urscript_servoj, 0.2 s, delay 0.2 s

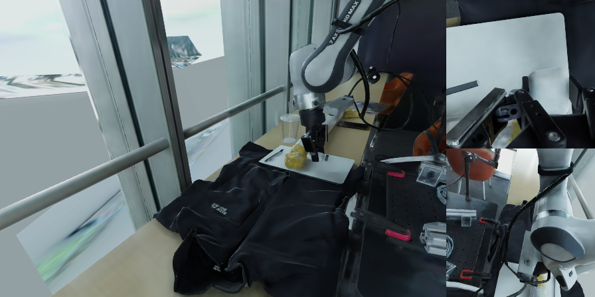R joints -8 27 -1 -124 -1 139 -1, 489 -74 84, -24 3 -97, 12 99 0, 45. Camera 328 621 443, 58 -70 -42, -79 -60 -8
servoj([-0.1361, 0.4786, -0.0103, -2.1596, -0.0204, 2.4305, -0.0194])
rq_move(125)

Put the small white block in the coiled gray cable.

servoj([-0.1279, 0.3845, -0.0105, -2.2293, -0.0389, 2.3494, -0.0299])
rq_move(240)
